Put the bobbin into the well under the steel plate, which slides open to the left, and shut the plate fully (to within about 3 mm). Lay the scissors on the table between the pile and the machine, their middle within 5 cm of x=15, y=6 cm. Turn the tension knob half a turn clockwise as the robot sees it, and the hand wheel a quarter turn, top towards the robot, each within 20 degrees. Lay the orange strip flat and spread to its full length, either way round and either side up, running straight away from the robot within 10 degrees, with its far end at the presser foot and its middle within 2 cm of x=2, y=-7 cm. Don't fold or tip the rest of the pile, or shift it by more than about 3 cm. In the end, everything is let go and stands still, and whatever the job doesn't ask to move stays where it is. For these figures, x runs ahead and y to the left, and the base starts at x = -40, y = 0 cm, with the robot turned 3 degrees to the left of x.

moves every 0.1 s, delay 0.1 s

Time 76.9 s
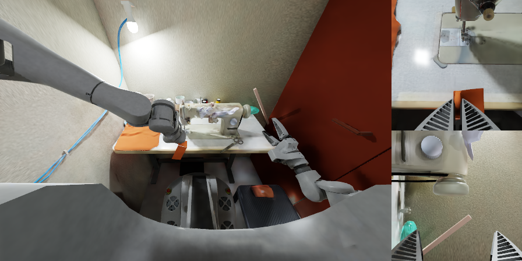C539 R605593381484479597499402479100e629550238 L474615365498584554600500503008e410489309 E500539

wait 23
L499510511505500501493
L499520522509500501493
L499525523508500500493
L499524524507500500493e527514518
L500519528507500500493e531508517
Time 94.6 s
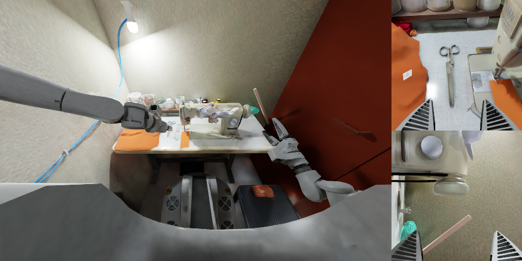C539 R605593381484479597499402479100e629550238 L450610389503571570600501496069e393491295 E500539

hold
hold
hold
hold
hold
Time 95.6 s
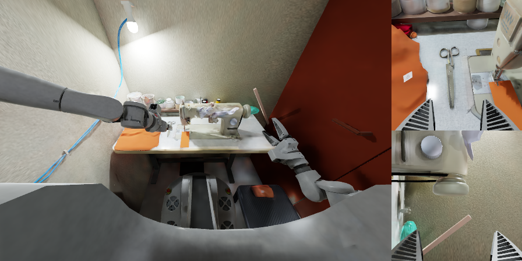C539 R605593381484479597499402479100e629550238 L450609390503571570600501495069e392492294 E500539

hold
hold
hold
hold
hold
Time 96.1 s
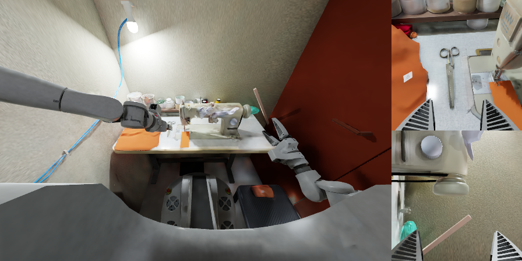C539 R605593381484479597499402479100e629550238 L450609390503571570600501495069e392492294 E500539

done
